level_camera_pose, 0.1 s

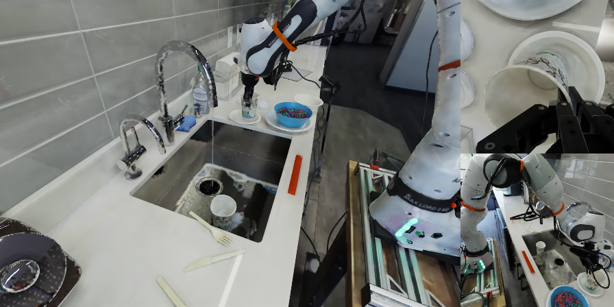R 105 421 938, 6 97 24, -23 25 -94, 7. Camera 685, 3 60 80, 100 -6 0
R526605485506597524477525406007

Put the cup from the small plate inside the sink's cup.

R527605484507596527477528407007
